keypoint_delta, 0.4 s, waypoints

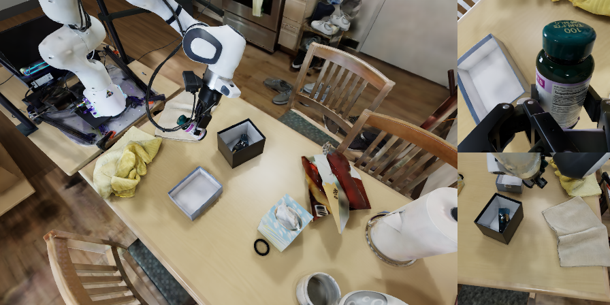R -119 663 543, -42 82 -40, -23 33 92, 50. Camera 836, 0 83 55, 100 0 0

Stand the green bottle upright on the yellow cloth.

R442528527477458486471425402
